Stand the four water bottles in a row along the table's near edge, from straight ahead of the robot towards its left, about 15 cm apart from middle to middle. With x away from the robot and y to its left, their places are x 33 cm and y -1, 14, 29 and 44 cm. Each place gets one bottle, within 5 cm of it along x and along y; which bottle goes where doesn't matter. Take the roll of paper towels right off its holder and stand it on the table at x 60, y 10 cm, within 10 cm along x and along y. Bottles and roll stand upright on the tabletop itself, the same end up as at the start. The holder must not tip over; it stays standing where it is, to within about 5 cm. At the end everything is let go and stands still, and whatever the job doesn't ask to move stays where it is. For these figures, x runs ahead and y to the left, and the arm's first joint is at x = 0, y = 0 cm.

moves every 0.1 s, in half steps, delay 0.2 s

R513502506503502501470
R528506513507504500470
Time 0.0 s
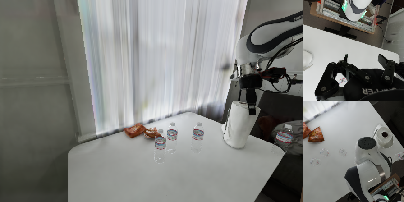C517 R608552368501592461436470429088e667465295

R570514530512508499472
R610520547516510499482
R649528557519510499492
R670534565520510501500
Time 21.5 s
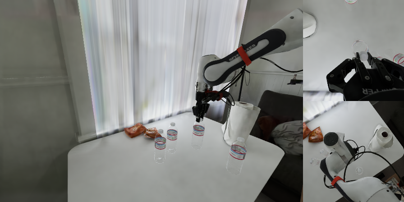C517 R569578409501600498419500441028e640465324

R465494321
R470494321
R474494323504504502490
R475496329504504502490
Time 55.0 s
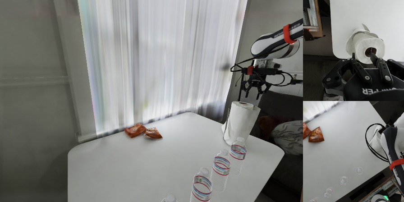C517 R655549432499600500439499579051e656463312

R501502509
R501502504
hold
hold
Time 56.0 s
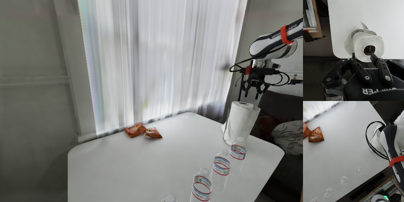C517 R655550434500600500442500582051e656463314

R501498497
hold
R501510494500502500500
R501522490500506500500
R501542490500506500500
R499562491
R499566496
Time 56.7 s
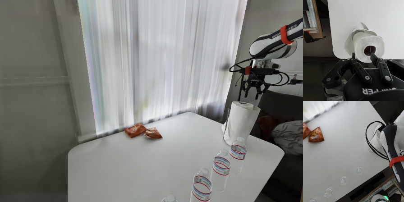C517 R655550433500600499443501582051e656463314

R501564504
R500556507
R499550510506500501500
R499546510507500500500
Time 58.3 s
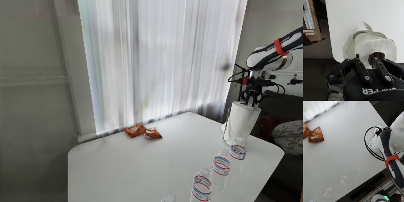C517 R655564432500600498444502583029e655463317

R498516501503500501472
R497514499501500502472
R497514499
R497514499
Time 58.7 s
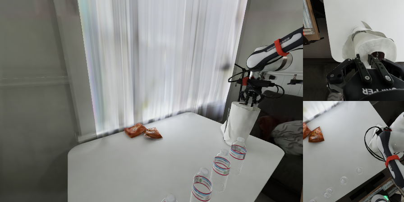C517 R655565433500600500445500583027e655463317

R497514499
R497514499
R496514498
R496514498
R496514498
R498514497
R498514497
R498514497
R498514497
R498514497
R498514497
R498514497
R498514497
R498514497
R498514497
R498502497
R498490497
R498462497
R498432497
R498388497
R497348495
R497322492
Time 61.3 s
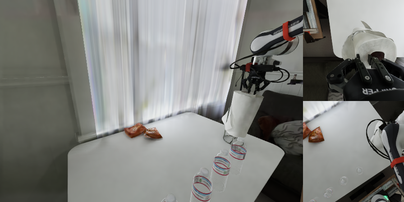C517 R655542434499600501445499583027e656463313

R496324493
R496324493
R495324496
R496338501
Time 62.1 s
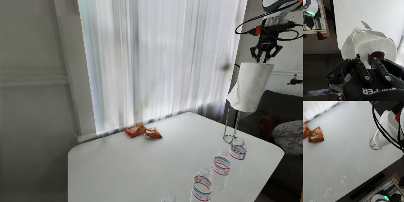C517 R655498432499600502445498584027e655463316

R501460502
R502470499
R503472493
R503472491
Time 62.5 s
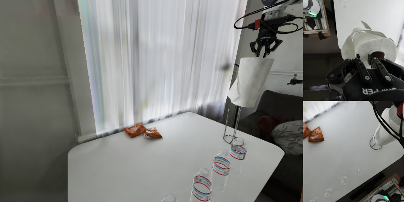C517 R654493434500600501446499584027e654464321

R504472488
R503472491
R504478495
R503488501
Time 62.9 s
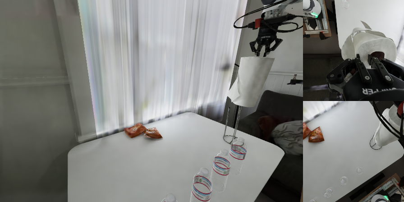C517 R654491433500600500445500584027e654464323

R502496503
hold
hold
hold
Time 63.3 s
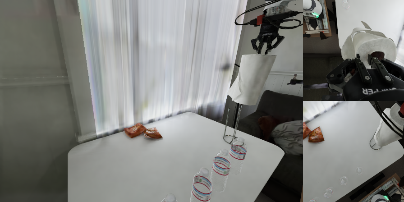C517 R655489433500600500444500583027e654464323

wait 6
R484500494
R469500489
R428500478
R394500467
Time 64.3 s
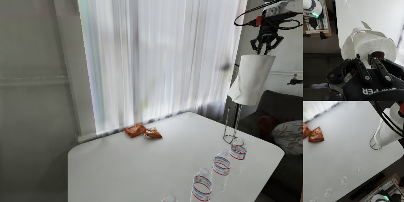C517 R654489434500600500444500583027e653464324

R360502456
R343506448
R340524443
R341542442
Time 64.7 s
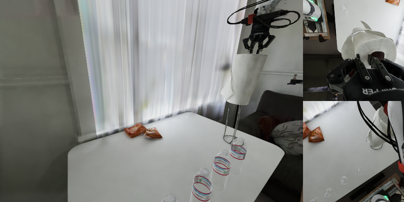C517 R639488431499600500443500582027e651464323

R345576444500506500490
R345604452503506501490
R346626453504506499490
R348638452504506499490
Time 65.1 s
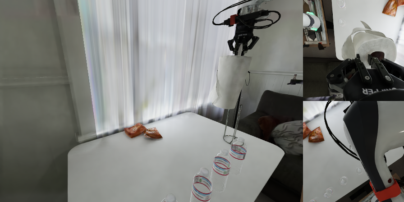C517 R613493424500600498442502582027e649463319

R349640449506506501490
R348638448506506501490
R349636447506506501490
R347636450506506501490
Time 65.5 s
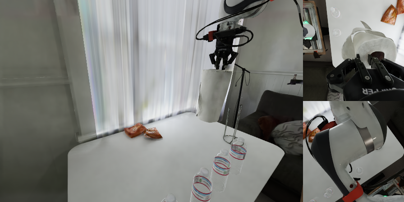C517 R589512418500600498442502582027e646463317

R348636455504506502490
R351638460504506502490
R376638469504506502490
R402638476503506501490
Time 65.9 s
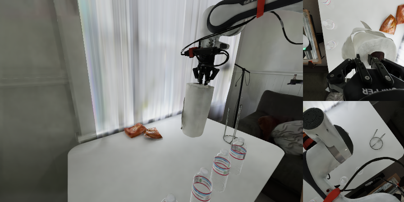C517 R565531410500600498442502582027e642464319

R441634487504506499490
R468632492506504498490
R488608496506504498490
R498584497509504499490
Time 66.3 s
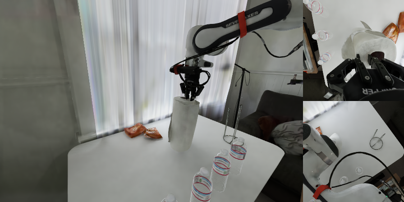C517 R551548407499600497443502582027e637466324

R501556494509502499490
R503538493509502499490
R503524493509502499490
R504516495511502498490
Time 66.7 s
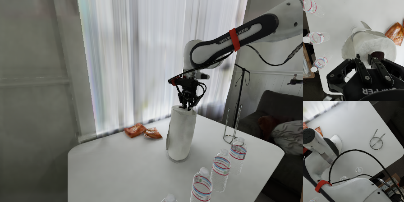C517 R549563407499600496444503583027e634467328

R504512495508502497490
R503510493508502497490
R503510493508502497490
R503510493508502497490
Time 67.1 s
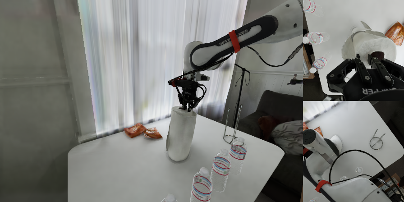C517 R549564407499600496444502583027e634467328

R503508493508502497524
R506506494506500498524
R508504497504500499524
R509502499502500499517
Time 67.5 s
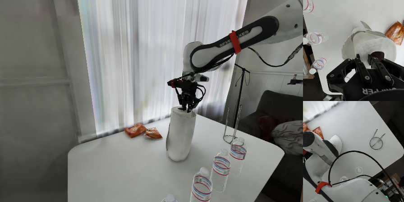C517 R548565407500600499444501583030e634467328

R507500500500500500507
hold
hold
hold
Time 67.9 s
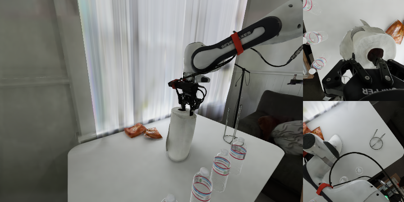C517 R550565407500600500445500583051e635467327

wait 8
R499488498
R499478498
R499444498
R499414498
R507386488
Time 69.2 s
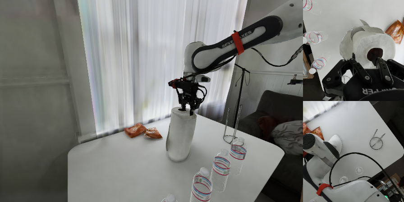C517 R550565407500600500445499583050e635467326

R513370477
R529388454494500499537
R543410435494498499537
R542446436494498499535
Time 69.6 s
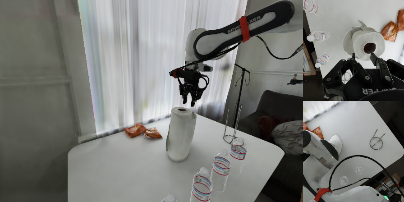C517 R550550406499600502445498584051e638465322

R538474446496498498526
R529494461496498498517
R519504475494498499508
R513504484
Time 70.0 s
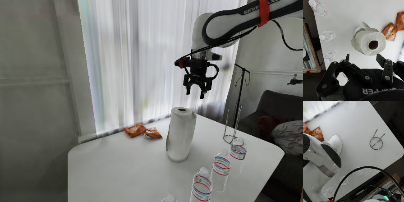C517 R554540400499600502445498584080e642463315

R508504490
R506502491
R505500489
R503498491
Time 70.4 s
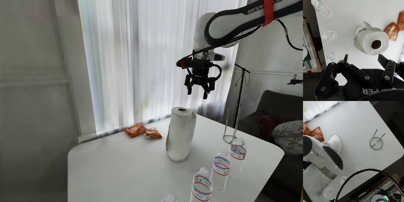C517 R556541398499600501445498583088e644463313

R504498492
R504498495
hold
hold
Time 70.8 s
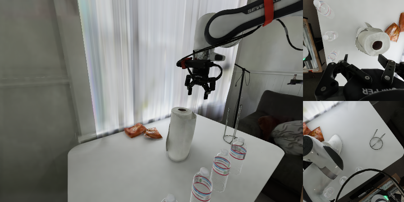C517 R556541397499600500444500583088e644463313

hold
hold
hold
hold
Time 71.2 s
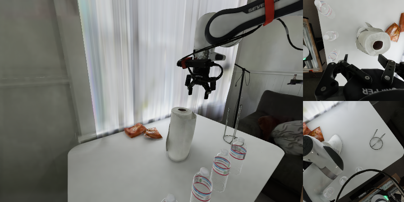C517 R557541396499600500444500583088e644463313

hold
hold
hold
hold
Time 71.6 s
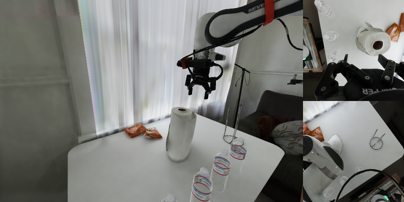C517 R557541396499600500444500583088e644463313

hold
hold
hold
hold
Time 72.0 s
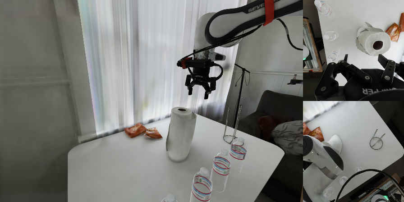C517 R557541396499600500444500583088e644463313

hold
hold
hold
hold
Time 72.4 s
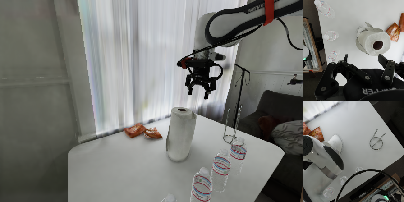C517 R557541396499600500444500583088e644463313

done
